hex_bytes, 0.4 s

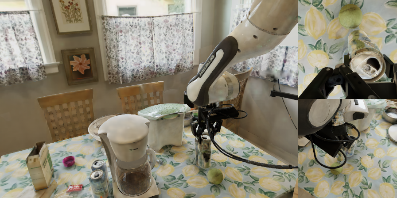R 220 493 723, 0 100 0, -97 0 -23, 56. Camera 679, -2 36 93, 100 6 0

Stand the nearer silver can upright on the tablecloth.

8646DF6A28127FF7FD5FD
